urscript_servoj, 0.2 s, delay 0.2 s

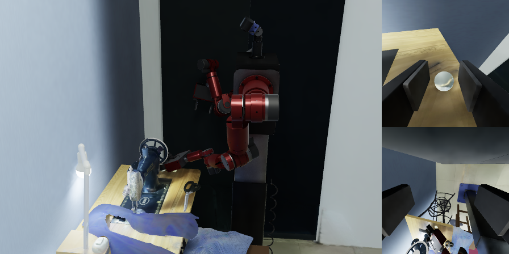R joints 143 -123 102 117 -60 -140 -132, 287 -430 214, 22 -1 -97, -97 -4 -22, 78. L joints -87 -119 148 -42 93 47 -97, 446 -22 27, 86 -26 -45, -29 -96 0, 37. Camera 42 1831 932, 13 -93 -34, -99 -14 0
servoj([2.4948, -2.1429, 1.7773, 2.0406, -1.0391, -2.4518, -2.3084]) # right
rq_move(0) # right
servoj([-1.5221, -2.0825, 2.5785, -0.7334, 1.6285, 0.8144, -1.6910]) # left
rq_move(134) # left

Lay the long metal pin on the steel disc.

servoj([-1.4509, -2.0757, 2.5685, -0.8604, 1.6107, 0.8113, -1.5704]) # left
rq_move(138) # left
